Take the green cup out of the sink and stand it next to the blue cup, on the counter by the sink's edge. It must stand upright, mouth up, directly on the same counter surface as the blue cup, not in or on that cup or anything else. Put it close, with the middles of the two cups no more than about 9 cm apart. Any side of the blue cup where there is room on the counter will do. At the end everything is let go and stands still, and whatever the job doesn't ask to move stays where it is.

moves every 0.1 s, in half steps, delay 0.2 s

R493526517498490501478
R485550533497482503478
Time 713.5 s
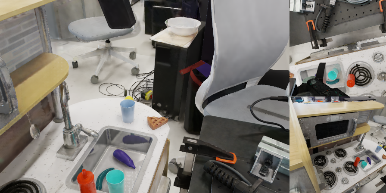C532 R500514303529596504449520416088e595417279

R475592564494468509481
R468622589493458511490
R464640602491450510500
R463646606491448510500
R462648604491446510500
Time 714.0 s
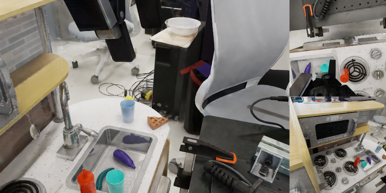C532 R496526310524597505461515409066e590417282

R460646601491446510500
R459646599492446512500
R457648598492444512500
R458650596492444512500
R459652597493444511500
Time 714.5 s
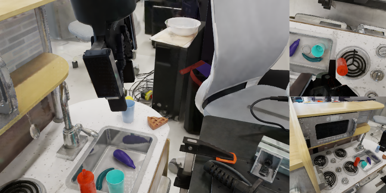C532 R490553328515599505491507401066e574420292

R456654596493444511500
R452656595492444512500
R451660590492444512500
R450664586490446514500
R451668574493460511500
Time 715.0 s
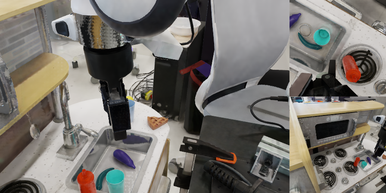C532 R486577342508600504521502402066e556429305

R451672568495474509500
R454662554498484506500
R458650540499490504500
R465618530501494504500
R472590526503494505500
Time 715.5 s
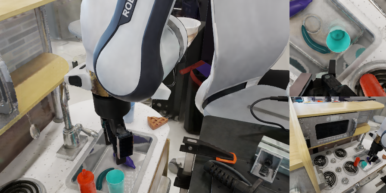C532 R481609354503600500542498409066e541452324

R479552523503496503500
R484524523503496503500
R486506521503496503500
R489498518503496503500
R494496515504496501500
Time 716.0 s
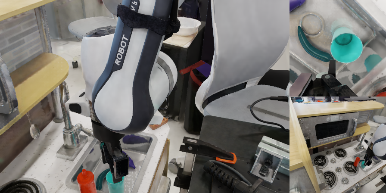C532 R478623356502600499543498410066e535465329

R496498514
R499500512
R500500508
hold
hold
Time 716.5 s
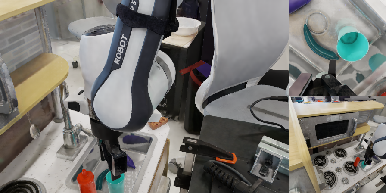C532 R477623358501600500544499410066e535465329

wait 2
R504522507500488500500
R510544515500476500500
R508568515499474502500
R507586512499476502500
R500582506499486502500
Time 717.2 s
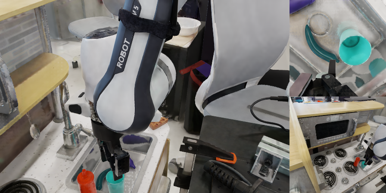C532 R478625359502600501550500414066e535467330

R495572503499492502500
R491546504
R491522504
R492506506
R493498504
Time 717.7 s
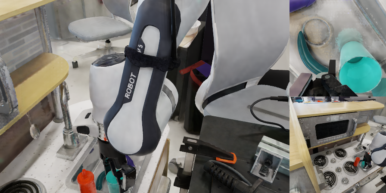C532 R479638359502600500557499418066e533478333

R495496503500500500460
R498498501500500500460
R500498500500500500460
R501498498500500500460
R502498499500500500460
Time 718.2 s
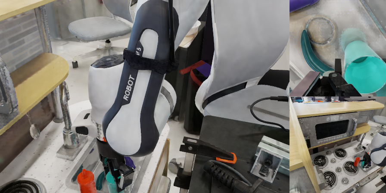C532 R478638360501600501558500418051e533479333

R502498499500502500460
R502498499500502500460
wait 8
R502474499
R502448499
R500404508
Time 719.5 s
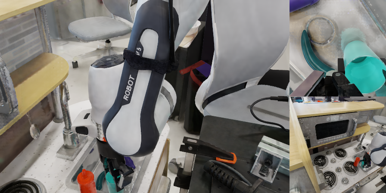C532 R478638360501600501557500418047e533478333

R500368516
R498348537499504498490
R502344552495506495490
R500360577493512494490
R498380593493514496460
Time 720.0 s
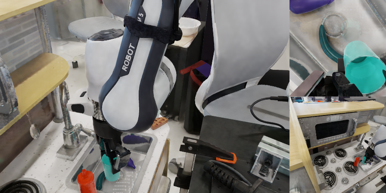C532 R476623365499600503556503417047e537468332

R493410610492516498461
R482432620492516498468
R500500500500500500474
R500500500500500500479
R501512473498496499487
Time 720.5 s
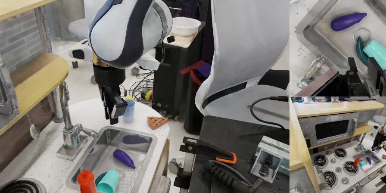C532 R476603385500600504546504411018e546458335

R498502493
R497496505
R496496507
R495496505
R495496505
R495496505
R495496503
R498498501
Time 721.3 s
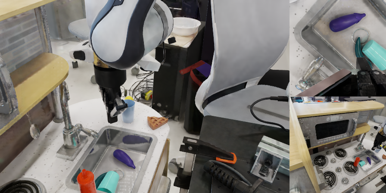C532 R477604383500600504547503412001e546458335

hold
hold
hold
R520486512500490492540
R539472525500480484540
R570450546502468469540
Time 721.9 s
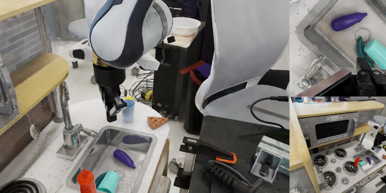C532 R476604383500600504547504412002e546458335

R595430563505458460540
R609418573504450454540
R615416574505448452534
R617420573503446449526
R617424573503446449517
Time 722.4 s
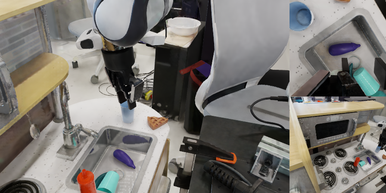C532 R489595393517598508565495424042e548453333

R619430573503446449509
R618432575505446450500
R618434575505446450500
R617434573505446450500
R609440563504452454500
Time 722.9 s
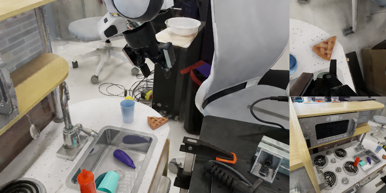C532 R510582408540589521582475449064e552448331

R600446552503456457500
R579458536501466465500
R562466523501472471500
R540476507501482482500
R524482496499490487500
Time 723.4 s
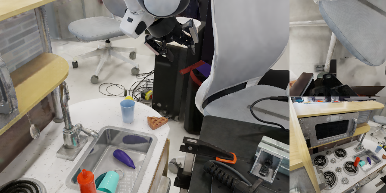C532 R527574421553577537585456471064e554446330

R515488492500494492500
R510488492500496494500
R510490492500498494500
R512490493500498494500
R510492494
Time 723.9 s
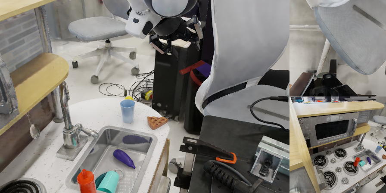C532 R529572422554574539584452476064e554445330

R507494496
R503496497
hold
hold
hold
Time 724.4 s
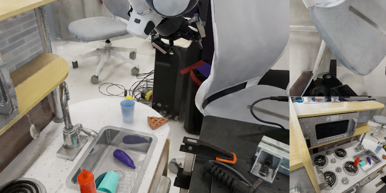C532 R531571421556573540583450477064e554444329

hold
R476502504
R451502505
R440502507
R433506509
R448514507
R465522505
R480524505495506503500
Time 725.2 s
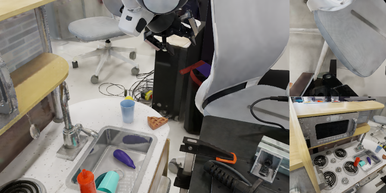C532 R525568421555572542583449477064e553444328

R486524505495506503500
R486522505495506503500
R487520503495506503500
R489518503
R491514504
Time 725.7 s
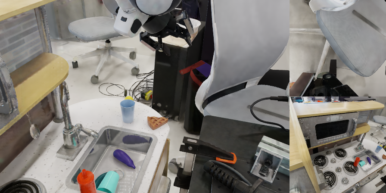C532 R523569422556572542583449477064e551446329

R495508503
hold
hold
R501496498
R501496496
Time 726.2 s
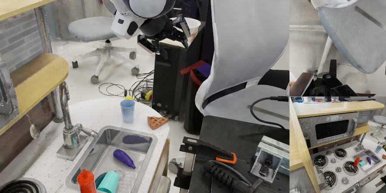C532 R521572422556573539583449476064e550448330

R501496496
R501496496
R503496497
R503496497
R503496497
R503496497
R503496497
R503496497
R503496497
R503498497
R503498497
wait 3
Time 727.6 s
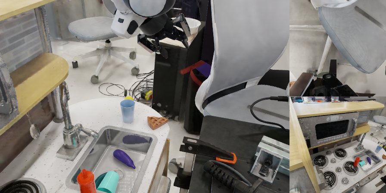C532 R522571422556573539583449476064e550448330

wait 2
R491508494499498502500e498502499
R474530472494498509500e492504498
R446560440483496516500e485510496
R414592404474496528500e475516491
R387618372465496536500e465524491
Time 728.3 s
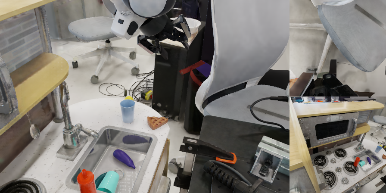C532 R521572420555574538583450477064e550448330

R370634351462496542500e458532489
R361640340460498547500e451538489
R361636338464502550500e448542486
R369626347468506549500e448544484
R382612363475510547500e449546482
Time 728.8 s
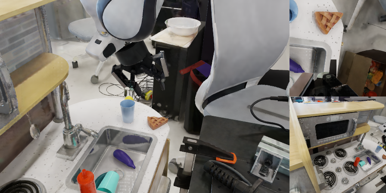C532 R500592392535592519593467487064e544450326

R399598382482512545500e451544481
R418586405489514541500e456542480
R439574428495516534500e460540481
R456562449499516527500e465536484
R471550469503512521500e472532488
